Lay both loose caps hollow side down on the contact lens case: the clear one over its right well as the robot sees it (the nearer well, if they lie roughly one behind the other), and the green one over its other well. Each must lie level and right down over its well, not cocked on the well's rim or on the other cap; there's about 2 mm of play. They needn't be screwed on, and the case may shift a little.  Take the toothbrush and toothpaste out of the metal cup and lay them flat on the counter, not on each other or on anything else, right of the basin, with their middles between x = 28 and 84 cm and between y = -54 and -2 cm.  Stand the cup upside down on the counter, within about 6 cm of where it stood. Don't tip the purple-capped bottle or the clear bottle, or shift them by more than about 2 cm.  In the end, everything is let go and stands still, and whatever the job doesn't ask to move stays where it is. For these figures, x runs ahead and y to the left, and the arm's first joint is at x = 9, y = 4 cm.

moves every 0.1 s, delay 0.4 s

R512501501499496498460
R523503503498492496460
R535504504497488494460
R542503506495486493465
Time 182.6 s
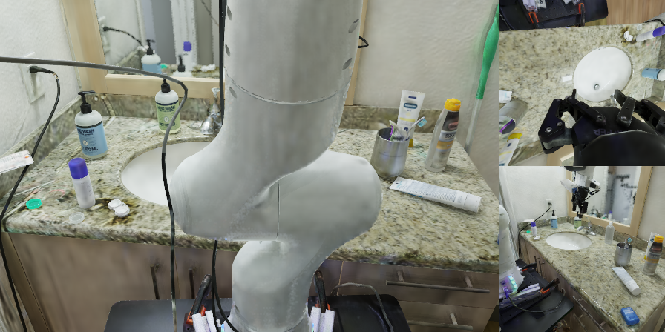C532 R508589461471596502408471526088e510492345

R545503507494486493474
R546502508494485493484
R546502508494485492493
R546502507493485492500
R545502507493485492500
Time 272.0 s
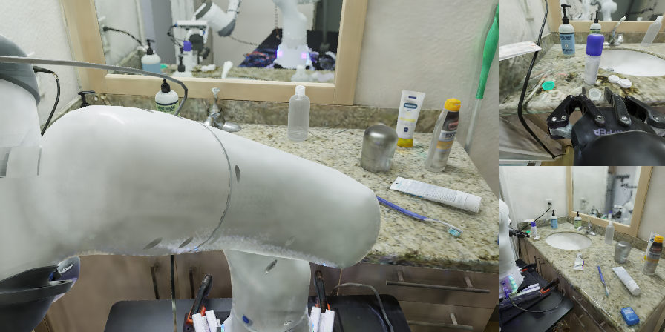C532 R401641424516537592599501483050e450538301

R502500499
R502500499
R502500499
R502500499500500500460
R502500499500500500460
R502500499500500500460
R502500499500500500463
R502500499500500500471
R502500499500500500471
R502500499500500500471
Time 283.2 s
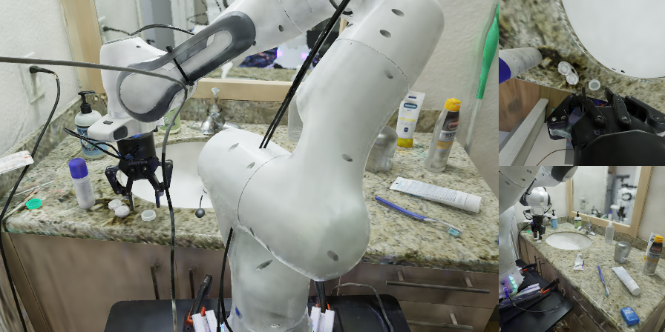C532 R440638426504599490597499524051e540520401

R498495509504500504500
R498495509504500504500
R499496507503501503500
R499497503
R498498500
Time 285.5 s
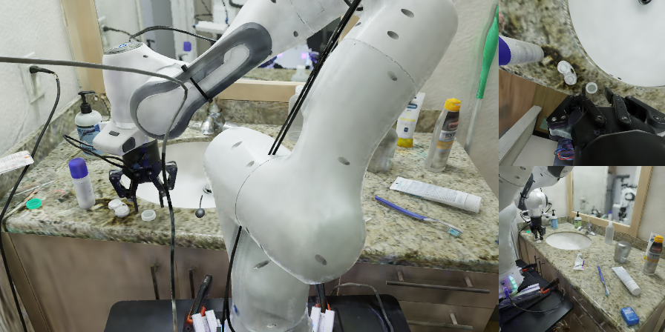C532 R441639427501600500596499529051e543519397

R497509500
R497506500
R497504501
R498503501
R498503501
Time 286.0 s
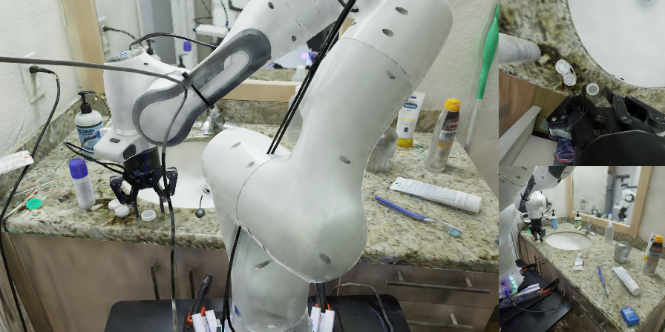C532 R441642426501600500596500529051e542519399

R498503501
R498503501
R499502502
R500501502
R501500503
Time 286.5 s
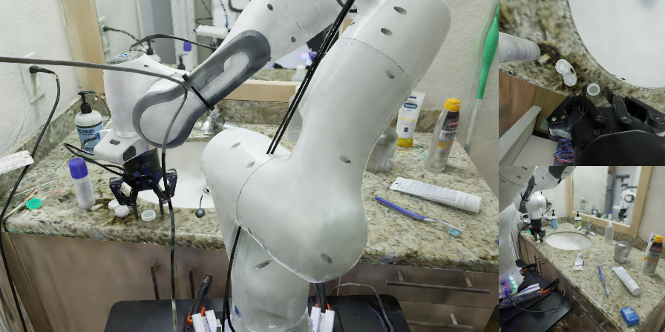C532 R441643426500600500596500529051e541519399

R501499503
R501499503
R501499502
hold
hold
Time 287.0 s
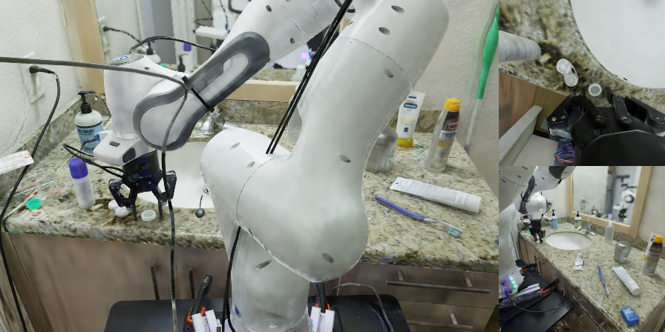C532 R440644426500600499596501529051e541519400

hold
hold
hold
hold
R499499499499500500460
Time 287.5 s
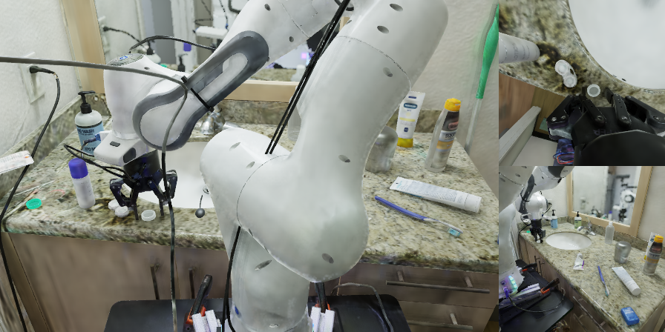C532 R441644426500600500596500529051e540519399

R499499499499500500460
R499499499499500500460
R500500499499500500463
R500500499499500500471
R500500499499500500471
R500500499499500500471
hold
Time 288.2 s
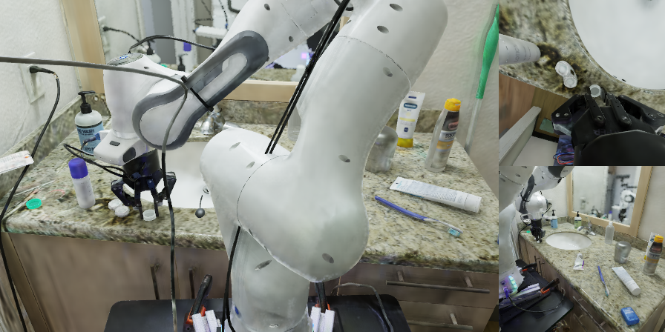C532 R440644426500600500596500529029e540519399

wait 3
R496491499499498500490
R493482500499496500490
R484478502500491500490
R479478504500487499490
R484486503500489499490
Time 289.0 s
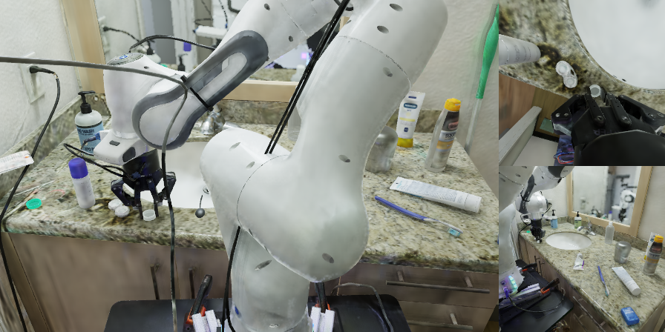C532 R440643426500600500596500528029e540519399

R483492503500489499490
R483497503500489499490
R484499503499489499490
R487501503499491499490
R490503503499492499490
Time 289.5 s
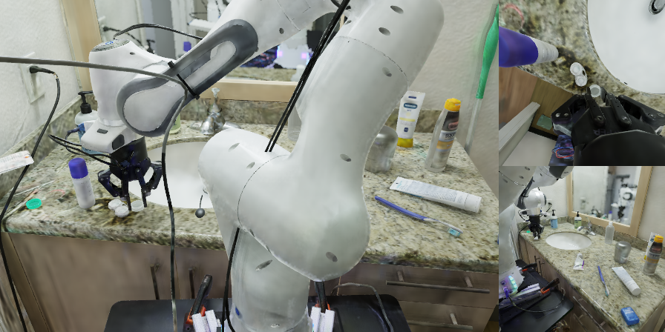C532 R434637427499600500593501538029e538519401

R492505503499493499490
R494506503499493499490
R495506504499494499490
R497507504499495499490
R498509504499497500490
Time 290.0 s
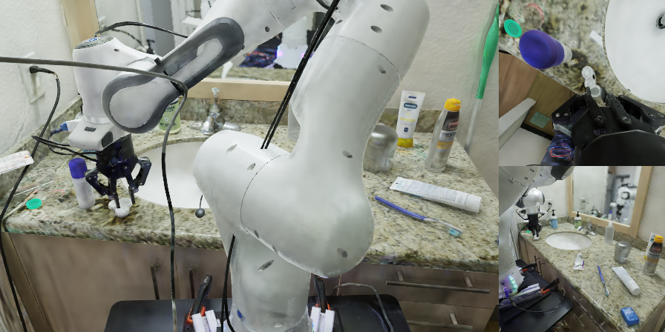C532 R427637427500600500588500548029e533520404

R500508503
R501506503
R501504503
R501503504
R500502504
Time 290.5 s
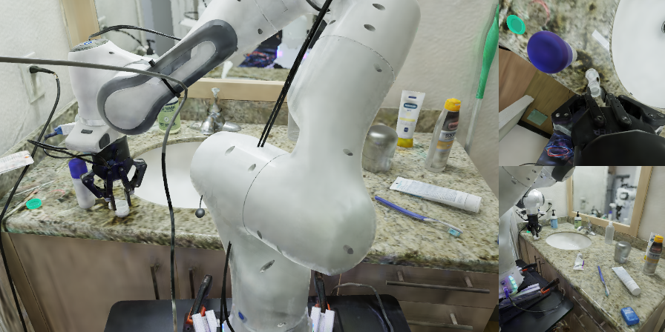C532 R425639427500600499586500551029e531521407

R500502504
R500502504
R500501502
hold
hold
